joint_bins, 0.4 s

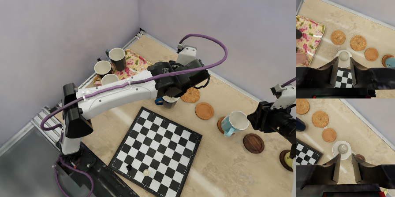R joints 6 122 119 -46 -26 -28, 531 -189 198, 54 49 -68, 69 -73 2, 34. L joints -31 119 117 -55 -37 -42, 469 122 207, 69 29 -67, 38 -92 0, 34. Camera 142 -1 762, 32 27 -91, 62 -78 -1

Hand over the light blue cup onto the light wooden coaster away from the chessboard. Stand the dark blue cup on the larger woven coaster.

128 126 127 128 129 129 100 142 99 76 184 171 190 99
